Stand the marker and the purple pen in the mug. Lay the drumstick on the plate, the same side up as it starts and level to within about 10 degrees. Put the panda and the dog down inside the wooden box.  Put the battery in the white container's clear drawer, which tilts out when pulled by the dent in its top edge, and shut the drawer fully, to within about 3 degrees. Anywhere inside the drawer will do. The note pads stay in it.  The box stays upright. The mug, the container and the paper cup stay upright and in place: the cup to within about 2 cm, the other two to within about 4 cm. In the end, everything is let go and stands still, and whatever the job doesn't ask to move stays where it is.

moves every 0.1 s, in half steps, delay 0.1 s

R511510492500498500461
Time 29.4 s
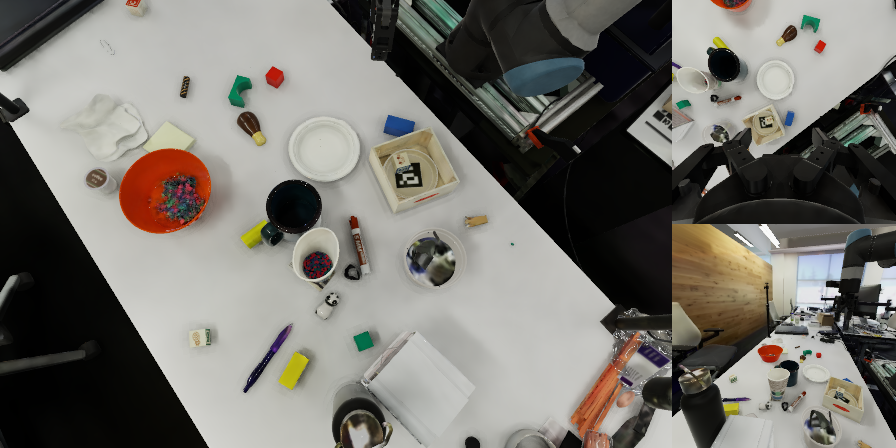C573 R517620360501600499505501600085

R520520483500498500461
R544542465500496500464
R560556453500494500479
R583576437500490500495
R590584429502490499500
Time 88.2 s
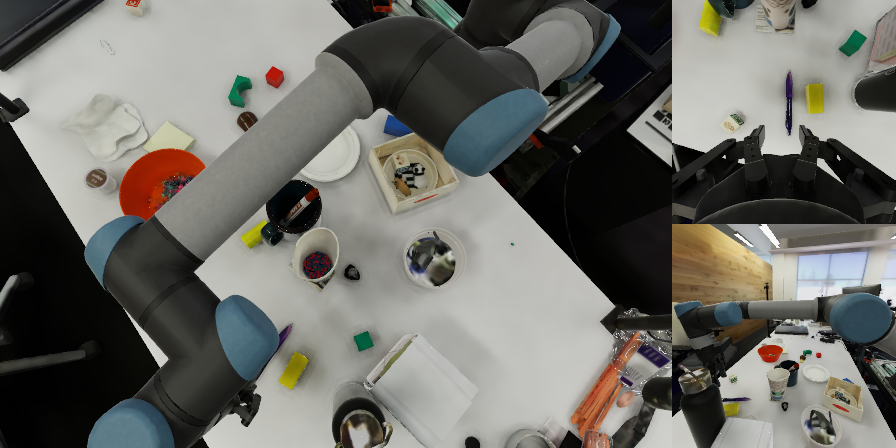C573 R461676240509599514583500444049

R508516497500500500485
R514528495500500500485
R520556493500500500487
R521572495
R516574498
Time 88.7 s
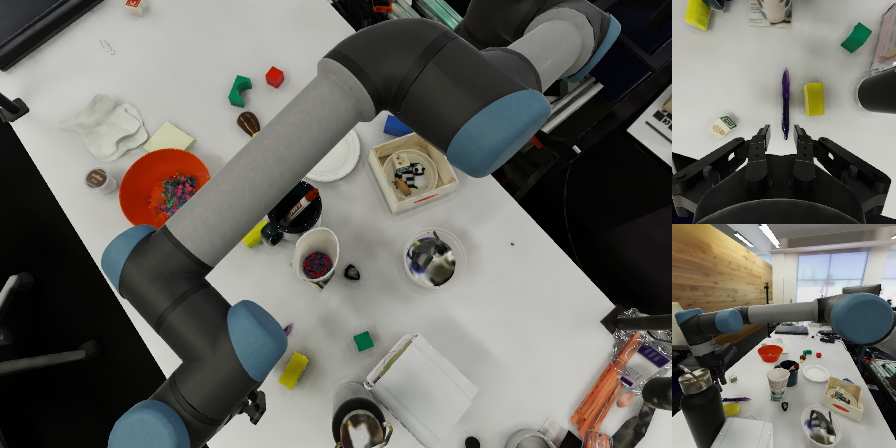C573 R464686239509599514583500444034

R508564501
R502544503
R502534503
R502516503
R501508502
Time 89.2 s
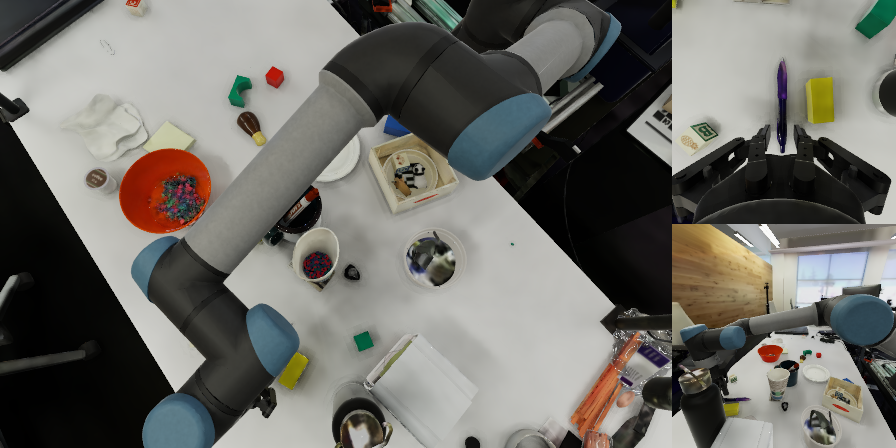C573 R466696239509599514583500444034

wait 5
R500502500
hold
hold
R501502502500498500488
R501502502500498500488
R501500502500500500468
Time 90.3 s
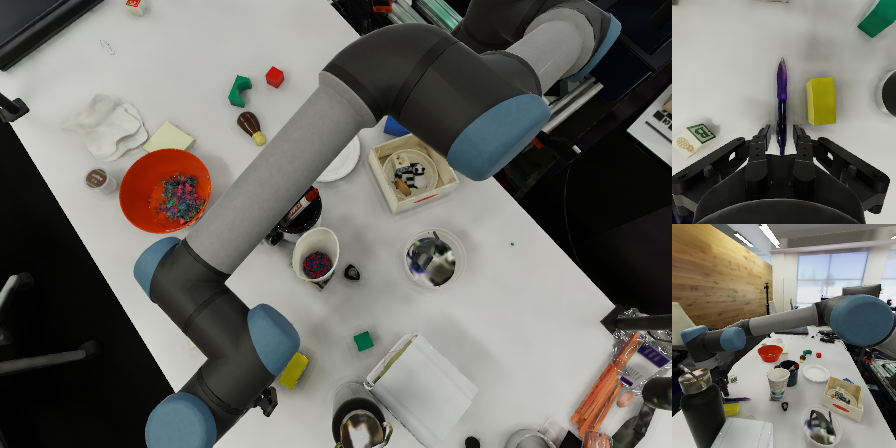C573 R466697240509599514583500444022

R500496500500500500478
R500496500500500500480
R500496500500500500489
R500498500500500500489
R500498500500500500489
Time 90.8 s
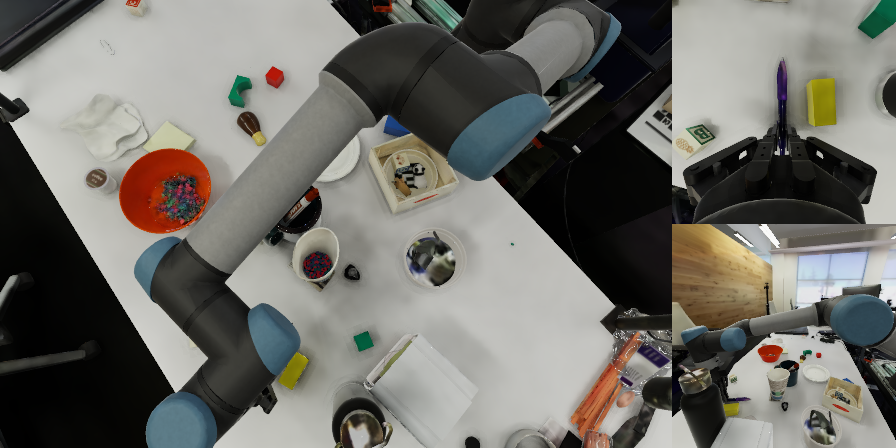C573 R466697240509599514583500444011

R499480498
R499462498
R494424502491508512490
R489398505484514522490
R472378540473522535490
R460382571471526539490
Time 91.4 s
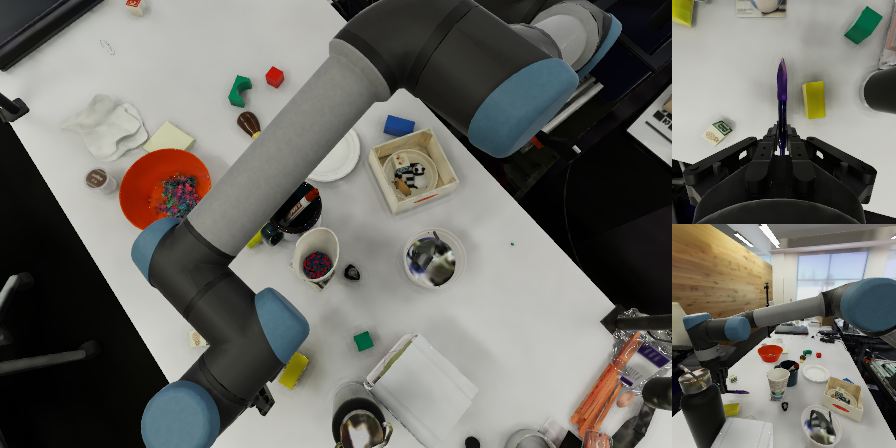C573 R464681241499600505579504438011

R453396609468528541490
R452410620468528541490
R464420633469528542490
R478420635469530542490
R505420632471530541490
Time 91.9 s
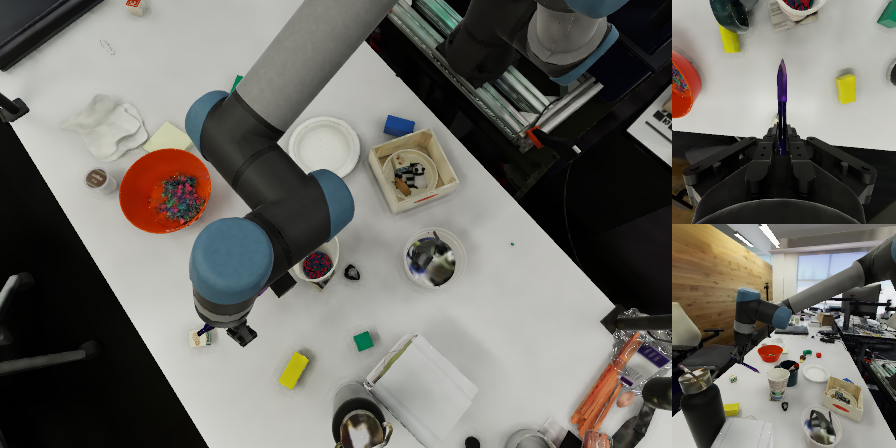C573 R456660269465592485560510421011

R521420631468528541490
R545424626470528540490
R557426622468528541490
R563448605473526535490
R557468592476522532490
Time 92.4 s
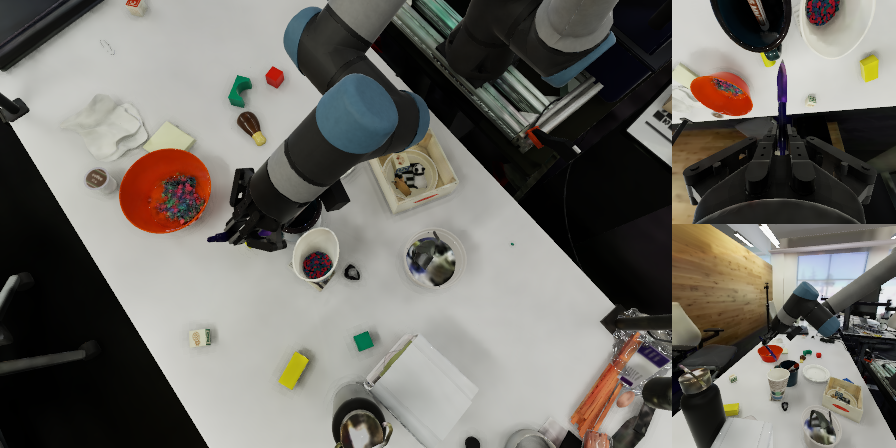C573 R466644296434571475539504408011

R538502559484516522490
R523520535489512515490
R507522512495506506490
R502512506
hold
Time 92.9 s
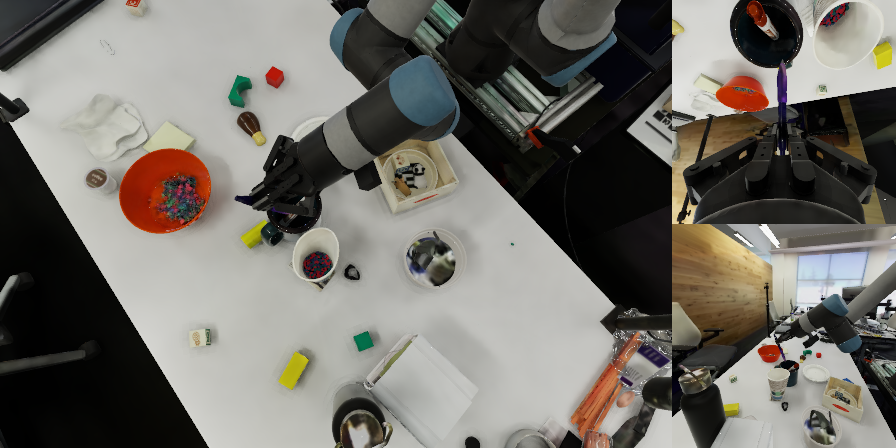C573 R472645305424561476531500405011

R500504500
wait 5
R507516502
R514532505
R520566507
R523588508
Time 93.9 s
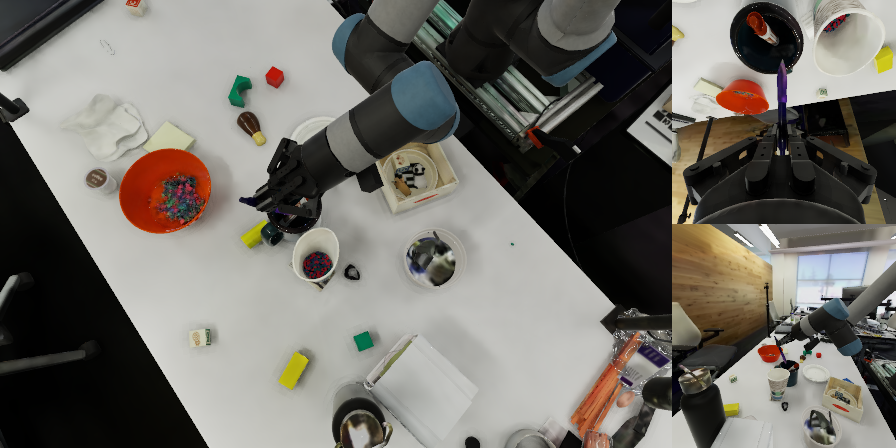C573 R473650305424561476531500405011

R525598507
R524588505
R518564504
R512546503
R507520502500498500514
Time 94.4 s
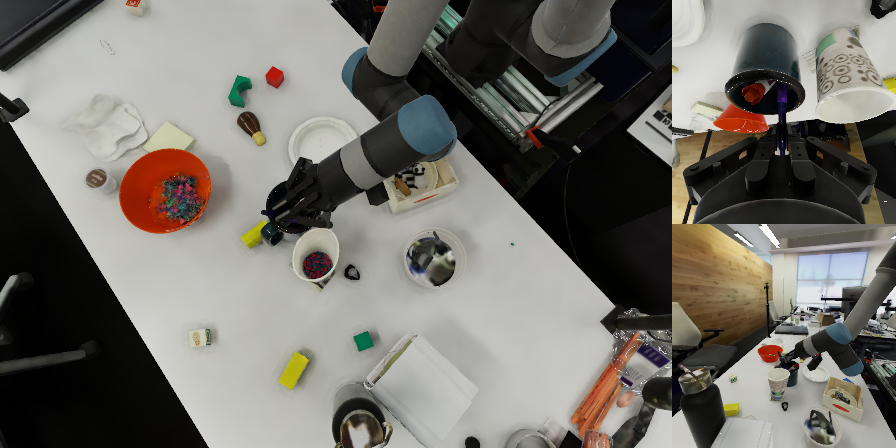C573 R478668307424561476530500405011

R503508500500498500512
R500498500500500500512
R500498500
hold
hold
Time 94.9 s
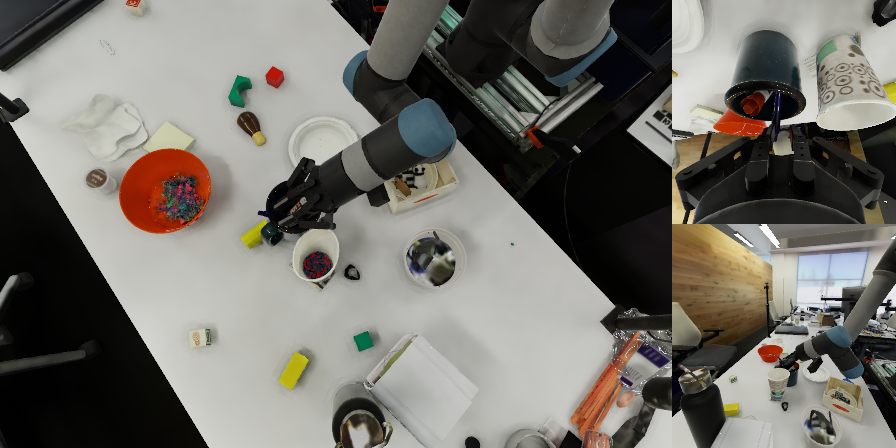C573 R478669307425561476531500405023

hold
R512484503500502497500
R525470507499504496500
R524460529496514488540
R517462547493524480540
R488478585491538467538
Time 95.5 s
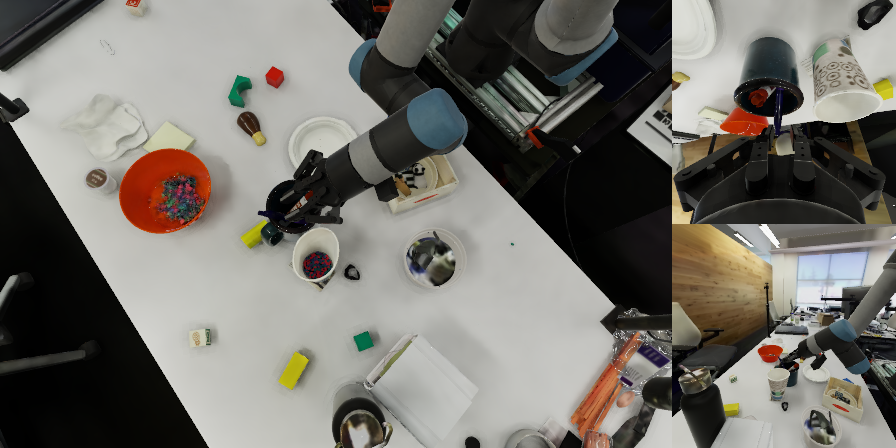C573 R481664311428566480523496403038

R466494609489548458525
R442512630487556452512
R437516631486558451500
R430524628485558449500
R429526626485558449500
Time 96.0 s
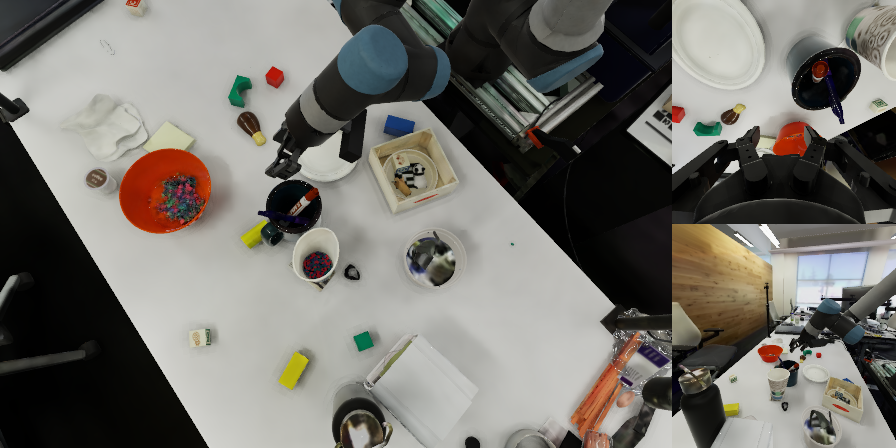C573 R471666339453588499478487403063

R428532625488560449500
R430538624488560449500
R438546608488554454500
R447550593488548459500
R467546559491534472500
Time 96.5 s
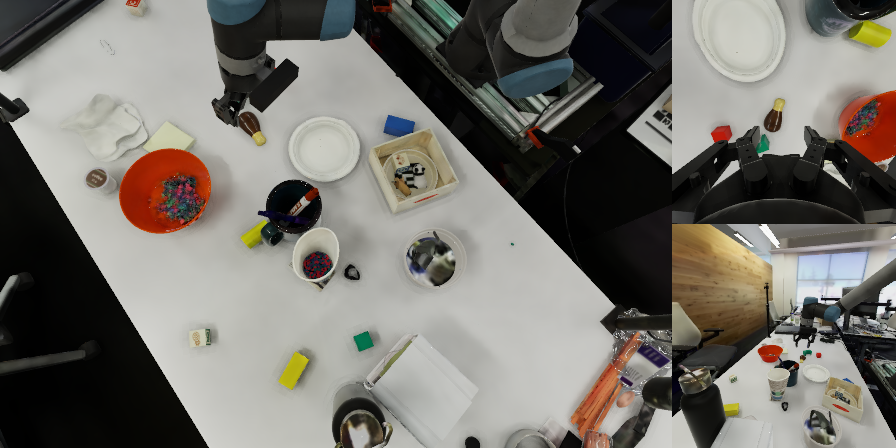C573 R456676365490600502435495424063

R480540534495524479500
R493524510497510490500
R495510506499504496500
hold
hold
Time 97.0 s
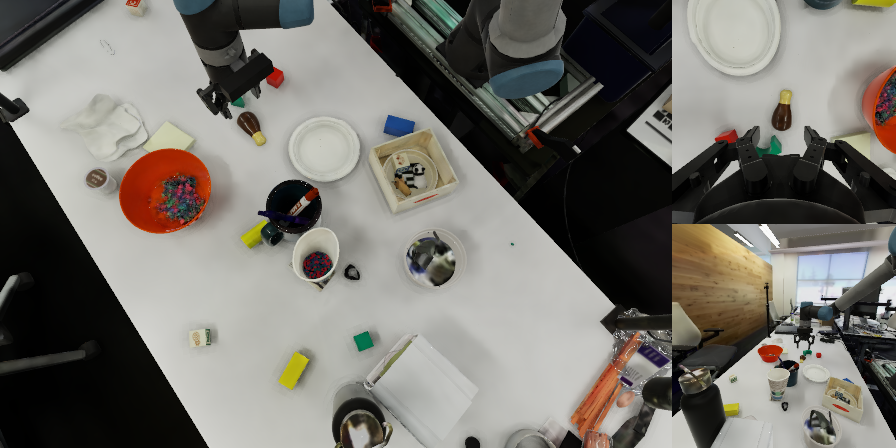C573 R453681369499600500427500431063

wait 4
R500514500
R501528502500502500500
R501552502
R501566502500504500500
R503566500
R503556500
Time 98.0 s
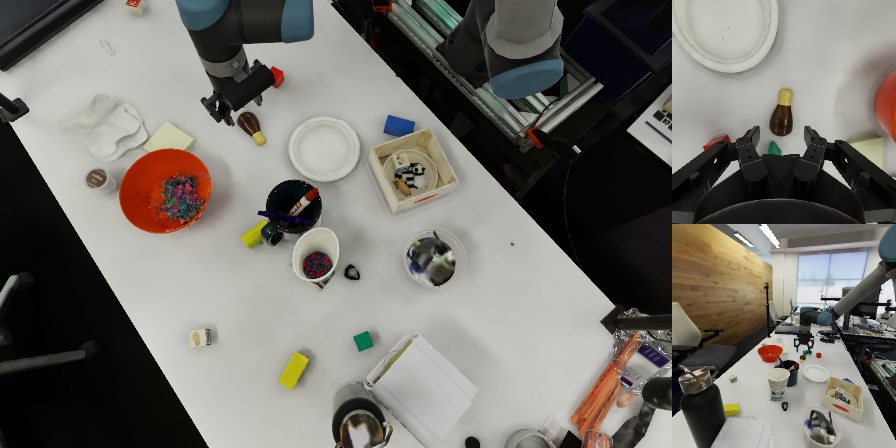C573 R453691369499600500426499433063

R503540500
R503532500
R504516499
R504508499
R504500499499500498485
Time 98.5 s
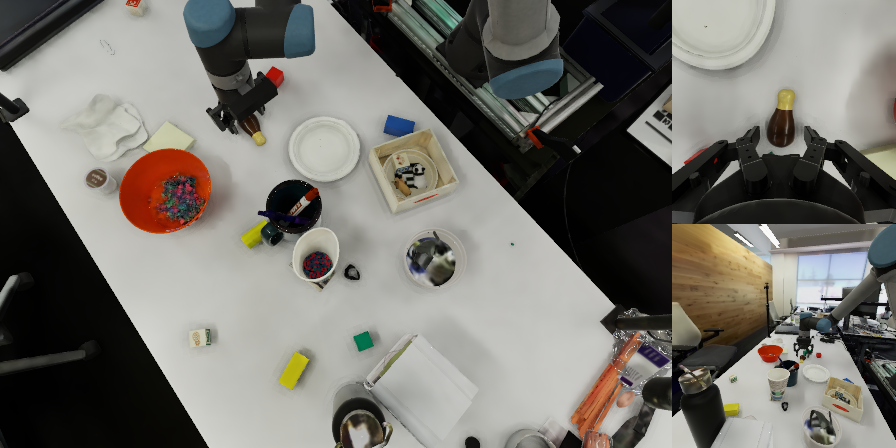C573 R453697369499600500426499433063

R504500499499500498485
R504500499500500500460
R502498499500500500460
R502498499500500500460
R503498498500500500463
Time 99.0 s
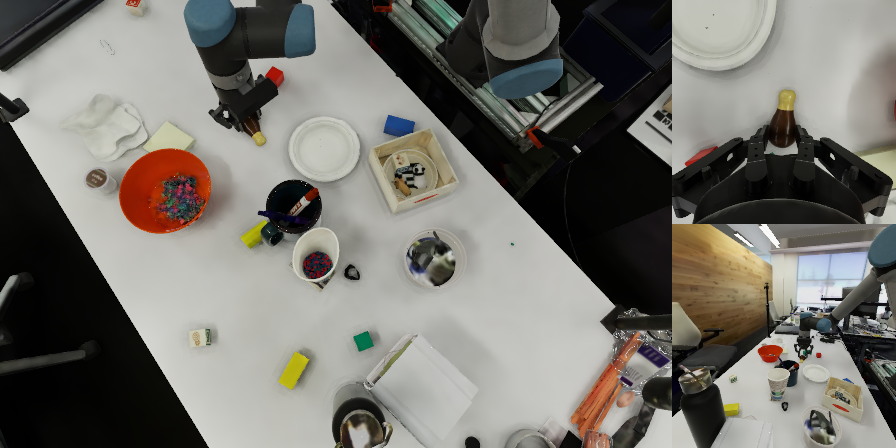C573 R453697369500600500426500433037

R502498499500500500464
R502498499500500500464
hold
hold
hold
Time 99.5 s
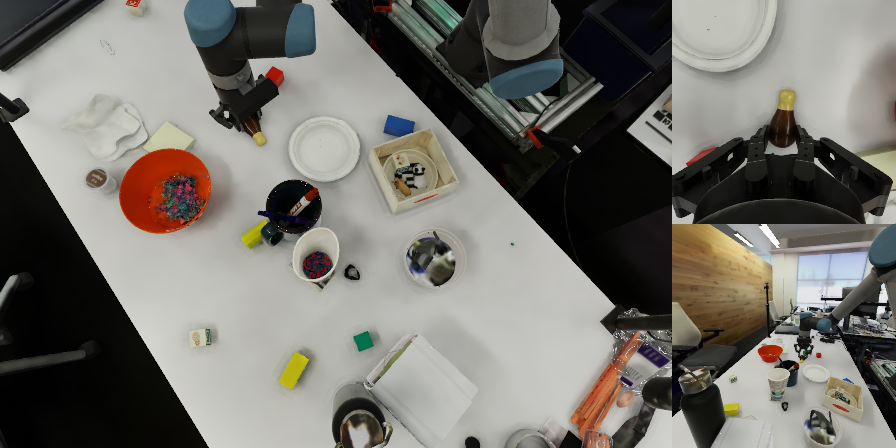C573 R454697369500600500426500433036

R500482500
R500466500500498500490
R509440496500486500490
R517426493500476500490
R551428478500464500490
R581440465500458500490
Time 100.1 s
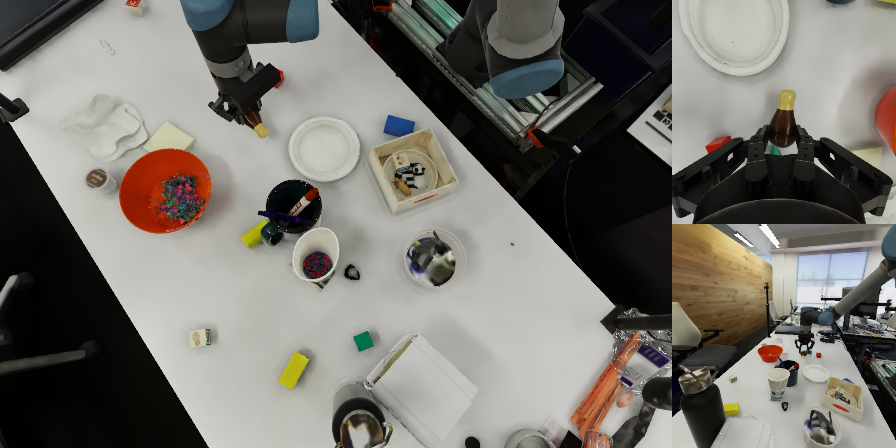C573 R457684368500600500435500424036

R613466452501450502490
R624482446501448502490
R621500448500450500490
R610506454500456500490
R575526470500466500490
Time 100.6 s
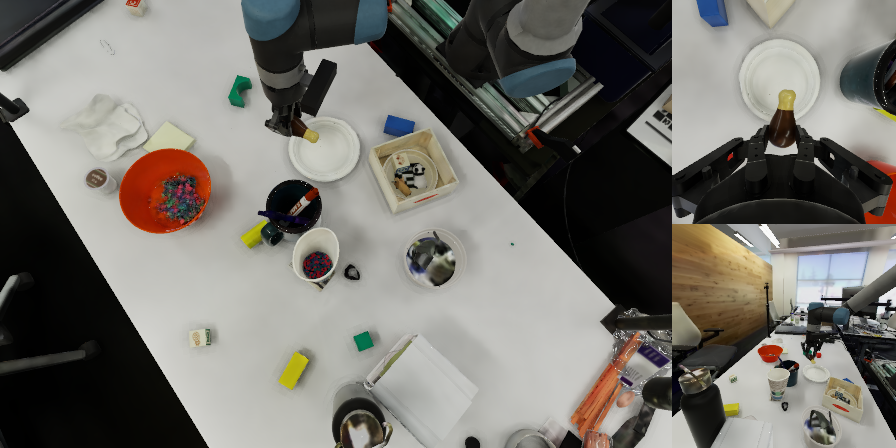C573 R484680356500600500469500405036

R549540479500476500490
R518560491500488500490
R509570496500494500490
R503562500
R503546500
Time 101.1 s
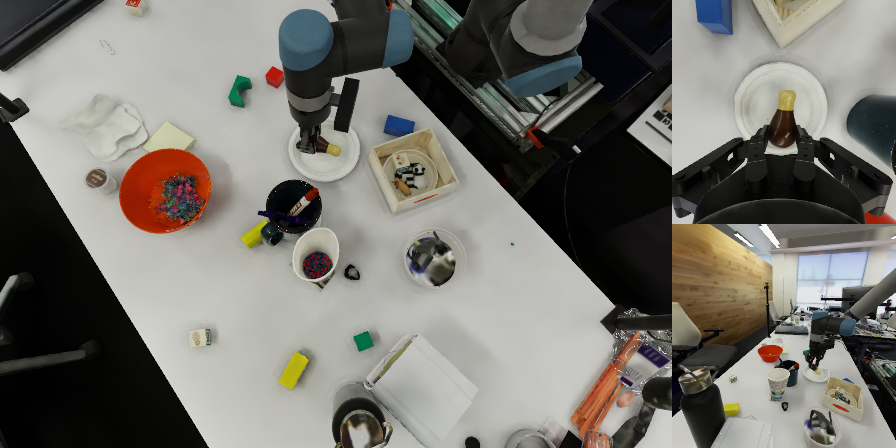C573 R490692354499600500479500402036

R503522500500500497520
R503510500500500497520
R503502500500500500520
R500502500500500500512
hold
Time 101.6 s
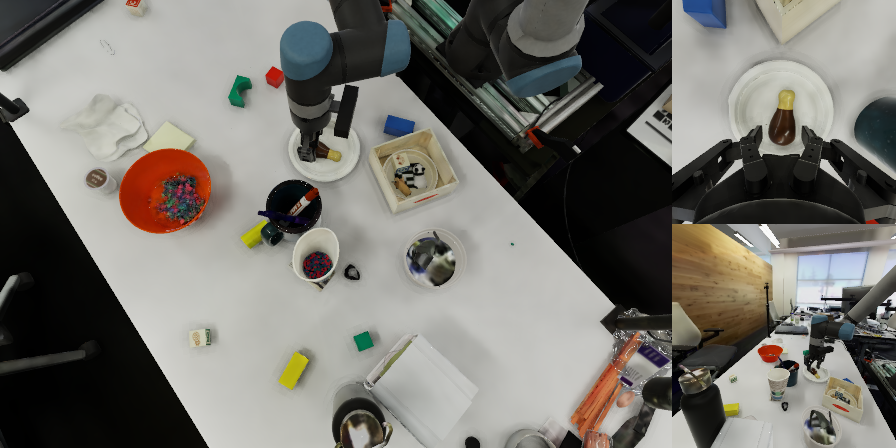C573 R490695354499600500479500402056

hold
hold
hold
R501488502
R501474502
R500444500
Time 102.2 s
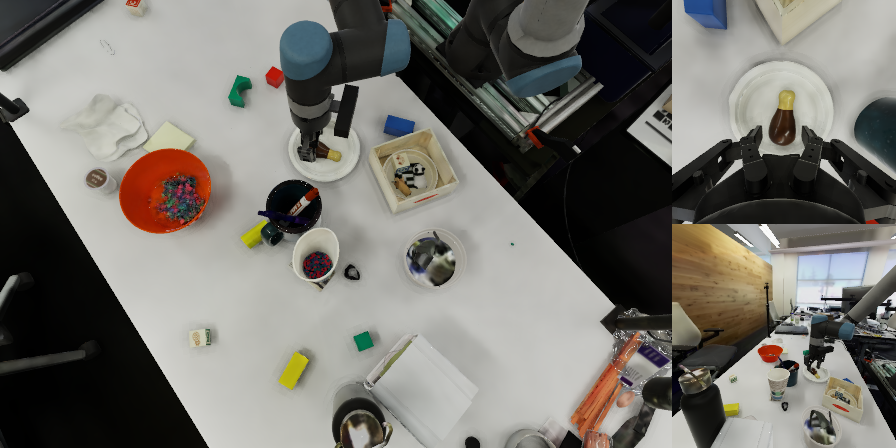C573 R490693354500600500479500402056

R497422500
R497408500
R497410500
R497432500500500503529
R497450500500500503529
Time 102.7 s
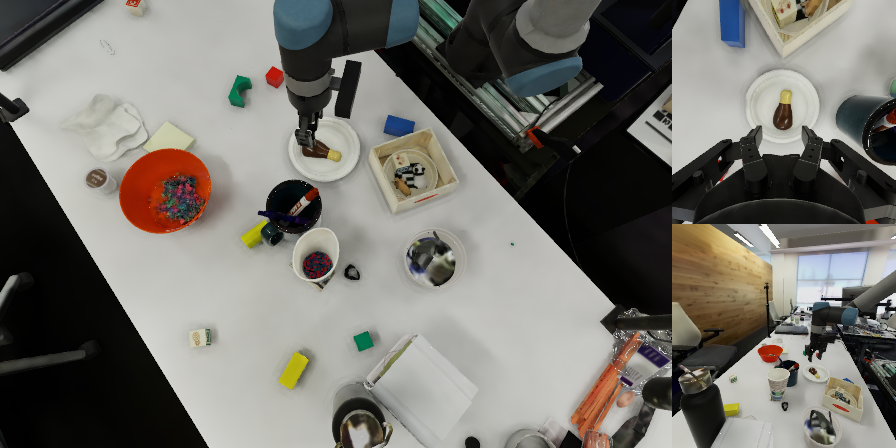C573 R490676354500600500479500402058

R498476501500500500527
R497488500500500500514
hold
hold
hold
